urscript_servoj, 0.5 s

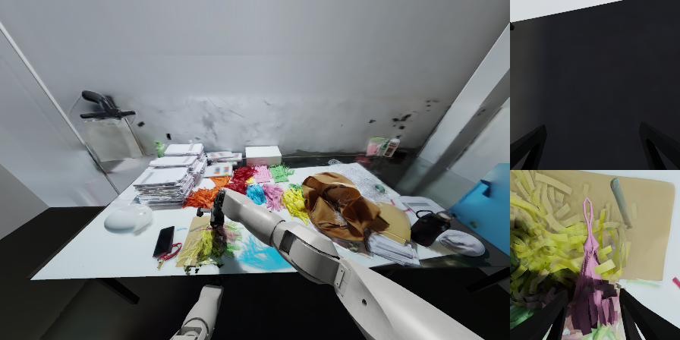R joints -57 10 68 39 11 -28 62, 650 285 98, 1 37 -93, 98 16 7, 51. L joints 18 5 -3 -20 -4 -13 -3, 594 292 -291, 77 8 -63, -3 -99 -16, 89. Torso joints -271. Base. Camera 153 61 775, 84 0 -55, 0 -100 0
servoj([-0.9986, 0.1805, 1.1841, 0.6727, 0.1995, -0.4834, 1.0739]) # right
rq_move(110) # right
servoj([0.3100, 0.0812, -0.0477, -0.3491, -0.0625, -0.2242, -0.0548]) # left
rq_move(3) # left
set_torso([-0.271])
set_base([0.000, 0.000, 0.0000])

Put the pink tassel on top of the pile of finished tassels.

servoj([-1.0168, 0.0659, 1.1494, 0.8508, 0.1782, -0.5206, 1.1421]) # right
rq_move(57) # right
set_base([0.000, 0.000, 0.0005])
